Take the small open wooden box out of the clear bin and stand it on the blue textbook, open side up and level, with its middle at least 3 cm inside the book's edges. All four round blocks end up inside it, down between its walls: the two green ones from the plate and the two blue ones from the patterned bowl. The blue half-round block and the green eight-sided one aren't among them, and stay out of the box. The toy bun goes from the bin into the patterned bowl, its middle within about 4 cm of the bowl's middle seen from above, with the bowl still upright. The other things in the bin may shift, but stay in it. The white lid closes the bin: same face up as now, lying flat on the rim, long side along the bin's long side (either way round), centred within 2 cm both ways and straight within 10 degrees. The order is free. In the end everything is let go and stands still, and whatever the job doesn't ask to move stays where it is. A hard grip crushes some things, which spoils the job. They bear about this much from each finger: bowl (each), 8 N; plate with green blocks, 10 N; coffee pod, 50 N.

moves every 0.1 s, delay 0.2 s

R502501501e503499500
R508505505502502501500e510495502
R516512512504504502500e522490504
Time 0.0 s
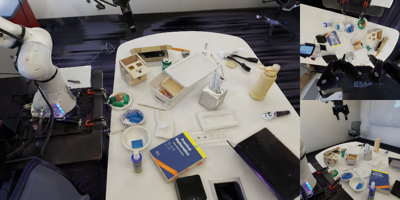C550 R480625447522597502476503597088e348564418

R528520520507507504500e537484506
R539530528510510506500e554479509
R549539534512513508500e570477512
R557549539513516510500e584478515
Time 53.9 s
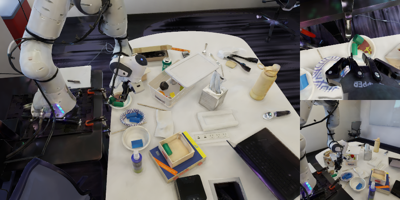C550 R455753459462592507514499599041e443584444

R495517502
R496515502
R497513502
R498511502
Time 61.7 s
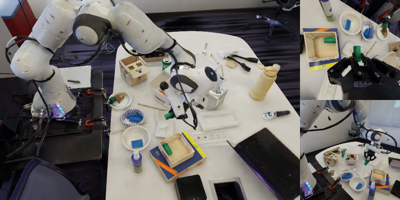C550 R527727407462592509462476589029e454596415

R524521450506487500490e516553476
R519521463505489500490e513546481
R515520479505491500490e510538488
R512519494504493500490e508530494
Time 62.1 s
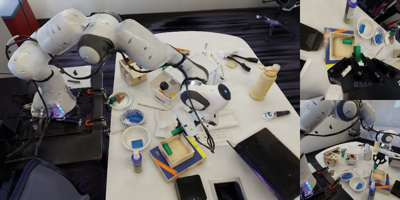C550 R534728386461592508453473584029e458607406

R510518504504494500490
R508517508504495499490
R507516509504496499490
R505516509504496499490
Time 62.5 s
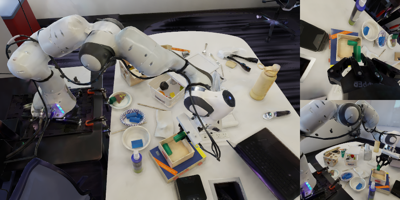C550 R535729380460592507451472582029e459612404

R505516509504496499490
R504515508503497500490
R504511506502498500490
R504506503
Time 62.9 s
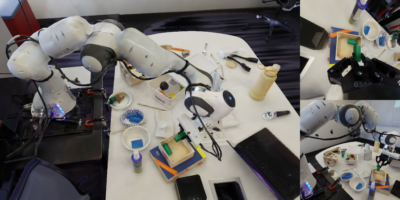C550 R536730381460591508448471581029e459613404

R502501501
R501497500
R500496500
R498496501
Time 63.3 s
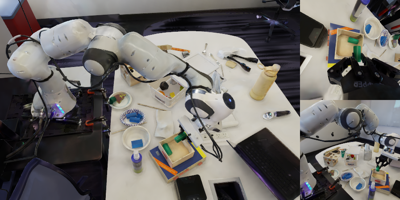C550 R537734382460591508447470579029e460616404

R498498501
R497499501
R498499501
R498499501
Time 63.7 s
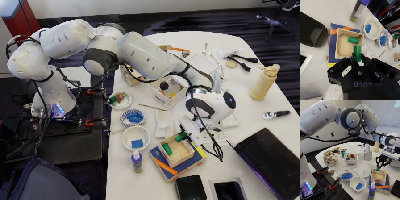C550 R537733382460591508447470579029e460616404

R498499501
R498499501
R498499501
R498499501
R498499501
R498499500
R499498500
R499498499
R500498499
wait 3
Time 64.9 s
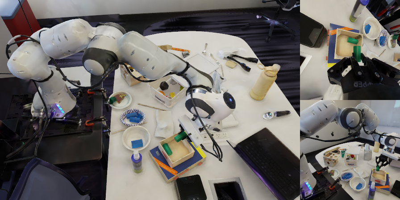C550 R537733382460591509447470579029e460616404

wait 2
R498509501500502499490
R496517502500503499490
R494529503500503499490
R494535502500503499490
R496537502499503499490
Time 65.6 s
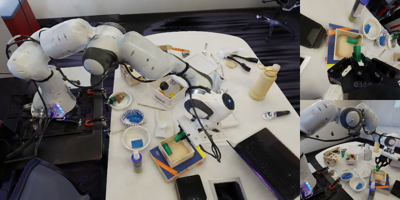C550 R536734383460591509448469580029e460616404

R500530501
R502527500
R504524500
R504522500
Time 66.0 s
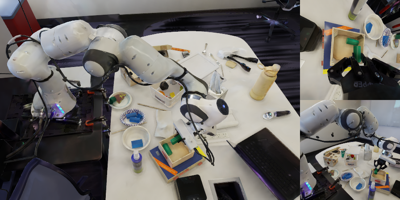C550 R533742383460591510449468580029e460618403

R505521500
R505520500
R505520500
R505519500
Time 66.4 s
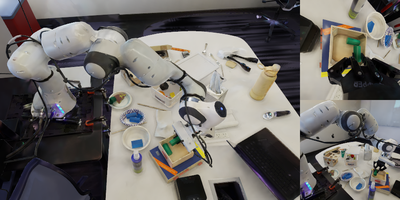C550 R532746384460591510449469580029e461620403

R505519500
R506518499
R506515499
R507512499
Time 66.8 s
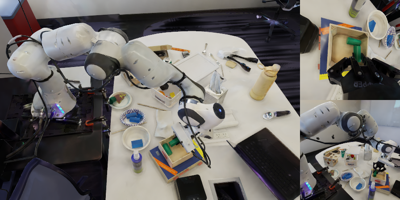C550 R531749384460591510449469580029e461621403

R507510499
R508509499
R508509499499501499514
R507509499499501499509
